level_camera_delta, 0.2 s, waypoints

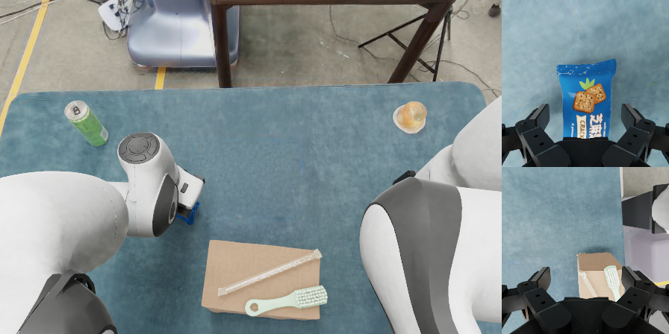R 223 523 113, -2 100 -6, -11 -6 -99, 85. L -182 848 266, 0 100 0, -36 0 -93, 85. Camera 864, 1 91 40, 100 -1 0

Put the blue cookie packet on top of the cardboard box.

R500500500500500500501 L500497498499500500470
